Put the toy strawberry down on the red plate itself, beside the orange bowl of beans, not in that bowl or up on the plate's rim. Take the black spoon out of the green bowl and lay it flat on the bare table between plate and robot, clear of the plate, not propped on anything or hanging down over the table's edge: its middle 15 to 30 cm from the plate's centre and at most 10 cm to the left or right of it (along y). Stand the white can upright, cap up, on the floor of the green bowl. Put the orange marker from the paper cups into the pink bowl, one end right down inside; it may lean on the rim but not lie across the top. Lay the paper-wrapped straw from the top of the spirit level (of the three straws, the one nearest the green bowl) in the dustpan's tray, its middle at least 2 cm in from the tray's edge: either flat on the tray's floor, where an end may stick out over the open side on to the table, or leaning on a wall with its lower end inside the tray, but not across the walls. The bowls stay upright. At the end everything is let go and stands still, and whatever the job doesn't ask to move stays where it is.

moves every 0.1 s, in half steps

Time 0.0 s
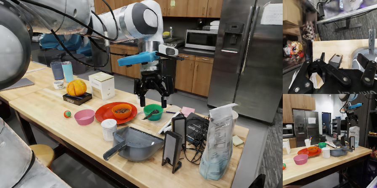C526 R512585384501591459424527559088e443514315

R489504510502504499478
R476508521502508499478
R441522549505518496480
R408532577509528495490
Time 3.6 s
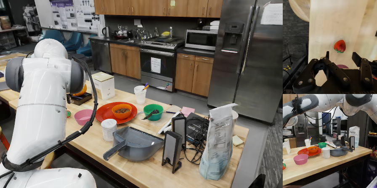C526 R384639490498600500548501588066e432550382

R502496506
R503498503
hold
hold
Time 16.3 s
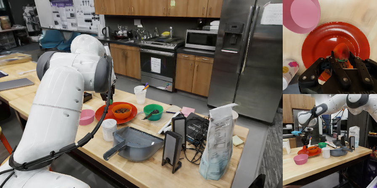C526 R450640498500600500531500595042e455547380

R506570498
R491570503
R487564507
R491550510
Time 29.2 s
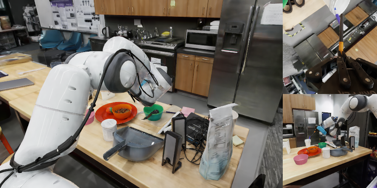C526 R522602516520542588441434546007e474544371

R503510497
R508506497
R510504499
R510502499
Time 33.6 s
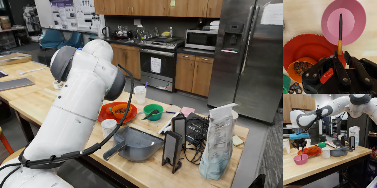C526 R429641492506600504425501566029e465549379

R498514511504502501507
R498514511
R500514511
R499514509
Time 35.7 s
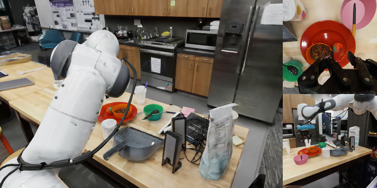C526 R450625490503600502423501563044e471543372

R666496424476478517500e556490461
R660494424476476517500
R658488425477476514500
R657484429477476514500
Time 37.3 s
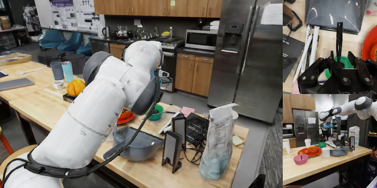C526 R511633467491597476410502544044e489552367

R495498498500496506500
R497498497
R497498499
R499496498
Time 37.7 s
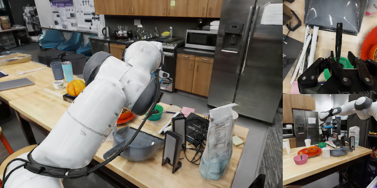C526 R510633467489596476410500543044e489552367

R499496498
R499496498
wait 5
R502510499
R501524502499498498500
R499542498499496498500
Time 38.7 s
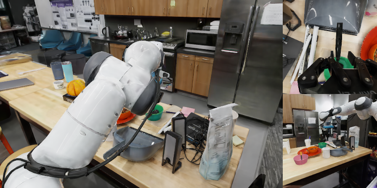C526 R510633467489596476410500543044e489552367

R496558495500494500500
R494564494
R496564495
R499554496
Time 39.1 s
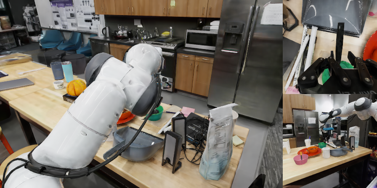C526 R509639465488596474409500541044e490553368

R501544497
R500534494
R499528490
R499522492503498497460
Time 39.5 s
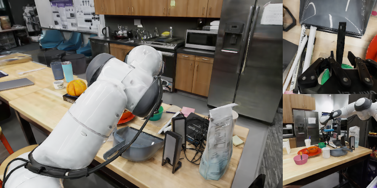C526 R509643464487596474409499541043e491553367

R500516494503498497460
R499510498504498494460
R500508500504498494468
R500506500504498494477
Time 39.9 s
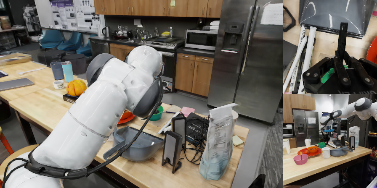C526 R509644464487596474409499541020e491553367

R501506497504498494480
R501506497502498495480
R501504496501500497480
R501502497
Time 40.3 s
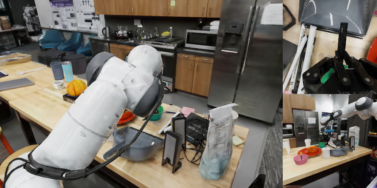C526 R509645464489596476408500540020e491552366

hold
hold
hold
R499482496
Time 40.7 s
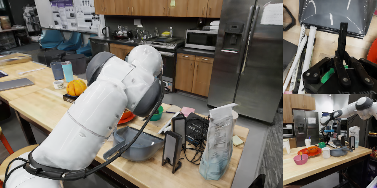C526 R509645463489596476408500540020e492551365

R497462492
R495424485
R489388476
R488388472
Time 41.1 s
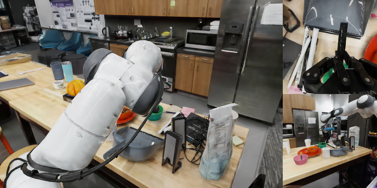C526 R509638463491597477408501540020e491549363

R484402474
R483440481
R485470486498500507490
R484488491496500508490e490492501
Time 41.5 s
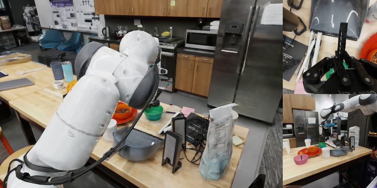C526 R509627461493597477409503540020e488543360

R487494492497500510490
R487492494499500509490
R490490495498500507490
R492490496
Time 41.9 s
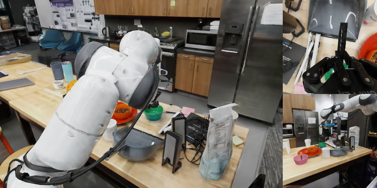C526 R508627460490597476409501541020e488543360

R495490498
R498494501
R499496503
hold
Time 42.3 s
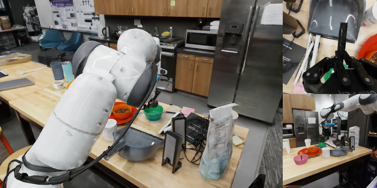C526 R507626459490596475409501540020e487542360

R501500504
R501500504
R502500506
R501500504
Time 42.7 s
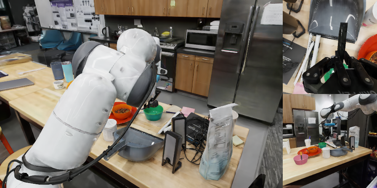C526 R507626459490596475409501540020e487542360

R499502504
R499504504
R499504504
R499504503
R484502502502506499490
R468500501501514497490
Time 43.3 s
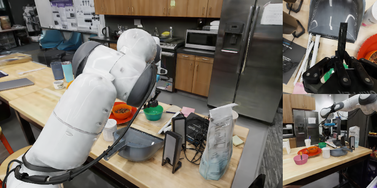C526 R507626459490596476409501540020e487542361

R427492496505534490490
R388486489507552483490
R355482479508568474490
R339480464508576468490
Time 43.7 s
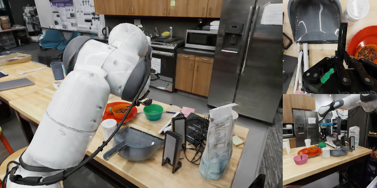C526 R493624462486597480419501559020e483538359

R335490454506582464490
R337500447506584462490
R343516445508586461490
R345526447508586463490
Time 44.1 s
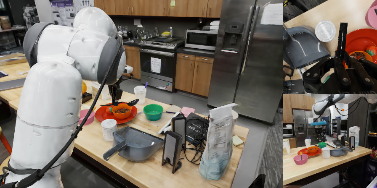C526 R462622460494599487454509588020e467526352

R348532448511586464490
R351536451511586464490
R347536458511586466490
R344536468511586466490
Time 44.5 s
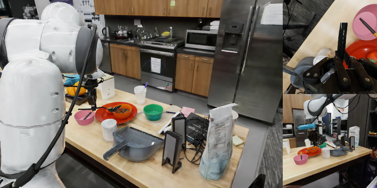C526 R435625455503599489497511599020e454522350

R348538477513582466490
R350542485514580467490e456516539
R382564491510564473490
R414584497507552478490
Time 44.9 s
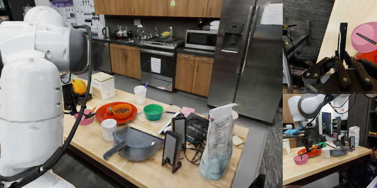C526 R413629452513599491531504595020e448523353

R457604505504534486490
R486618509502520493490
R500612513501510497490
R503602514504506499490e501534546
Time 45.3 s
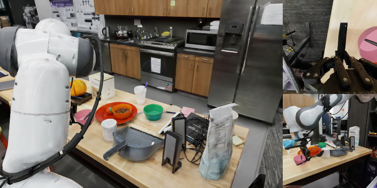C526 R408645451517598488544503590020e448529362

R498582513506502500490e492524532
R494564508506500498490
R493546505508500497490
R495538504508500497490
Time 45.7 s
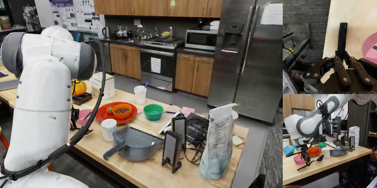C526 R408654452516598488545504589020e447532367

R508530497508500497490
R519526489506498498490e491488486
R517520488506498500490e492486484
R510514486506498500490
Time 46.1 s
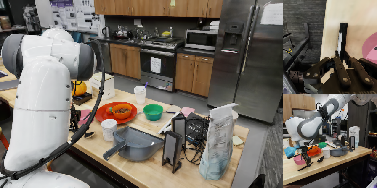C526 R409656453517598488546502589020e446533368

R505508483
R504508482
R504508482
R504508482
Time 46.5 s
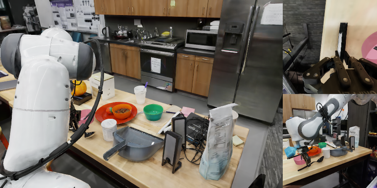C526 R410656453517598490546501589020e446532367

R504508482
R502508482
R503508484
R500506487
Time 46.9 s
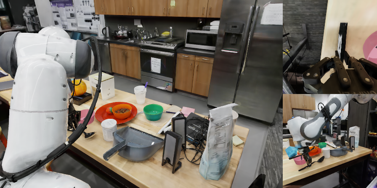C526 R410656452517598492545500589020e445531365

R499506492
R500506494
R498506494
R498506494
R498506494
R498506494
R499506496
R499506496
R499506496
R499506496
R499506496
R499506496498500501520
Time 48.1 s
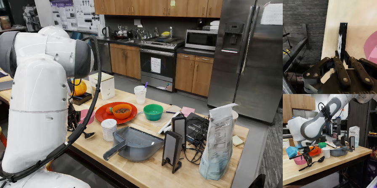C526 R410656451517598492545500589020e445531365

R499506496498500501520
R499506496498500501520
R499502503500500500513
R498496511
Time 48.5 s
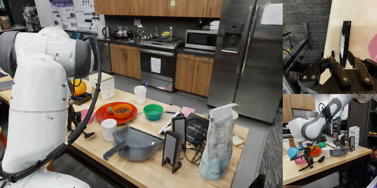C526 R410658449517598490545501589040e445531365

R498496511
R498496511
R498496511
R496496512
R495496510
R495496510
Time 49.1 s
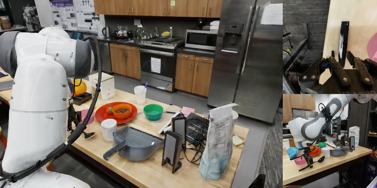C526 R410657450517598490545501589040e446531365

R496498506
R499484503
R500470500
R502444499
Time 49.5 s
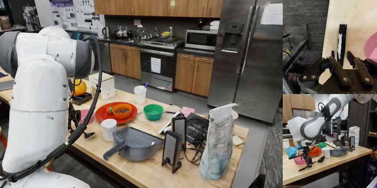C526 R409656452516598492545500589040e446530365

R506422494
R514410486497500499540
R521408482497500499540
R536392475498500501540
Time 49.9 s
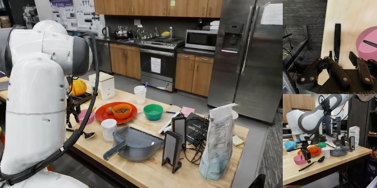C526 R410646453515599493545500589055e445527360

R549378470499502503537e477444404
R578386462501502504528
R600400454504504505520
R636434439505504507511
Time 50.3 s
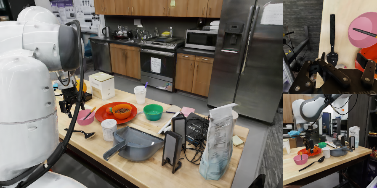C526 R417632453511599494546500589085e444522351

R659464429505504509500
R674486428508506510500
R676496429508506512500
R662500430510506511500
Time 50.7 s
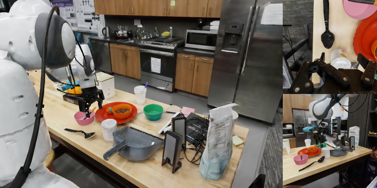C526 R445628447504600496549502587088e445517339

R647500435510504511500
R610514444509504507500
R579530453506502504500
R542536464
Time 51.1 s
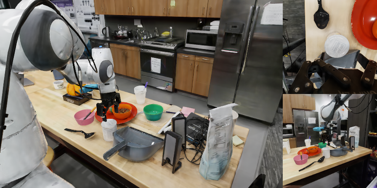C526 R463631441500600498550501586088e446516335

R520538472
R505524479
R503514484
R504506486
